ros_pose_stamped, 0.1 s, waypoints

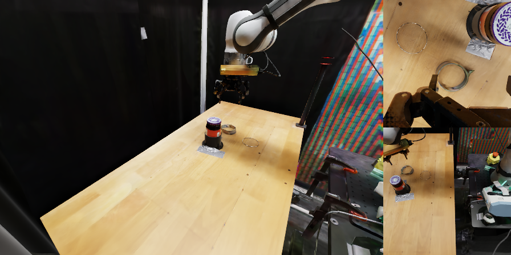R 647 19 192, -2 1 -100, 85 53 -2, 88. Camera 347 663 460, 55 -67 -50, -77 -64 0
pose: {position: {x: 0.6474, y: 0.0188, z: 0.1917}, orientation: {x: -0.483, y: -0.876, z: 0.003, w: 0.011}}
gripper: {position: 0.0875}

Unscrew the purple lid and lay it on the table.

pose: {position: {x: 0.6552, y: 0.0785, z: 0.1788}, orientation: {x: -0.499, y: -0.866, z: 0.004, w: 0.000}}
gripper: {position: 0.0876}
